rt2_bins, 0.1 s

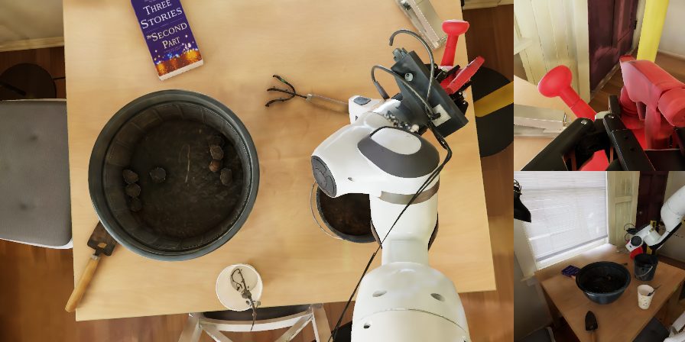R 600 -558 170, 13 -92 -37, -99 -15 1, 32. Camera 549 -159 947, 9 0 -100, -46 -89 -4

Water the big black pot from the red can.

0 129 128 129 128 128 128 93
